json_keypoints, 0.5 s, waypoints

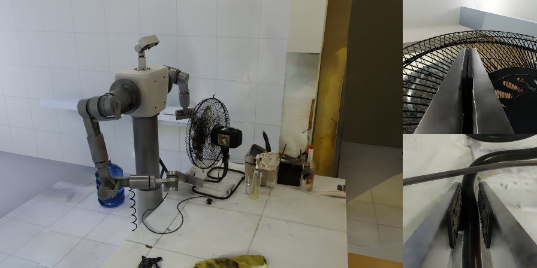R 287 54 19, 12 82 -55, 99 -15 -1, 14. L 256 172 361, 15 -78 61, -17 -63 -76, 0. Camera 941 -1678 998, -32 88 -34, 94 34 0
{"right": {"points": [272.4, -44.7, 85.5, 269.8, 56.8, 19.2, 303.6, 51.7, 19.0]}, "left": {"points": [237.7, 265.8, 287.6, 254.5, 166.1, 353.0, 257.8, 178.7, 368.2]}}

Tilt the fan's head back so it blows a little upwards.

{"right": {"points": [272.4, -44.9, 84.6, 274.9, 54.9, 17.3, 294.7, 52.4, 17.2]}, "left": {"points": [254.0, 259.2, 305.7, 275.5, 162.5, 374.1, 280.6, 175.7, 388.3]}}
